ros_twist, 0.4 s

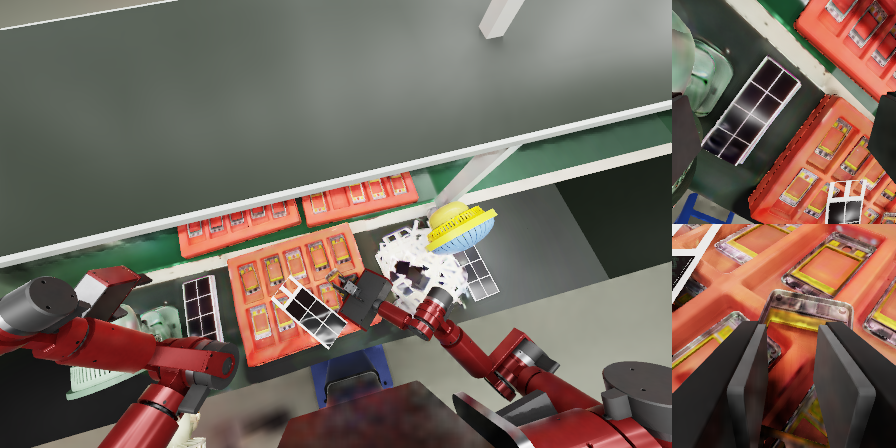R 342 -41 83, 59 53 -61, 67 -74 0, 20. L 419 430 299, 27 1 -96, 64 -75 17, 78. Camera 275 -8 904, 30 -8 -95, -25 -97 0

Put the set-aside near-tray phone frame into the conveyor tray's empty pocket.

right_twist: {linear: {x: 0.000, y: 0.001, z: 0.035}, angular: {x: -0.02, y: 0.02, z: 0.00}}
right_gripper: {position: 0.028}
left_twist: {linear: {x: 0.000, y: 0.000, z: 0.000}, angular: {x: 0.00, y: 0.00, z: 0.00}}
left_gripper: {position: 0.078}
